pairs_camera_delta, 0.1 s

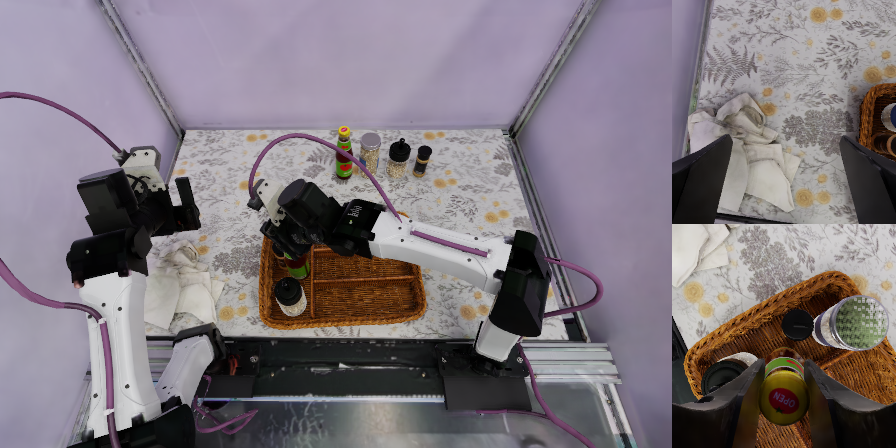R -111 33 726, -68 3 74, 44 -78 44, 31. L -333 -25 691, -8 -40 91, 99 -11 5, 85. Camera 855, -2 -50 -86

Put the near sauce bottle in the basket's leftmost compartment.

R: position x=+0 y=+15 z=+16 rotation rx=-0.1 ry=-0.3 rz=-0.9 grip=-13 | L: position x=+0 y=+0 z=+0 grip=+1
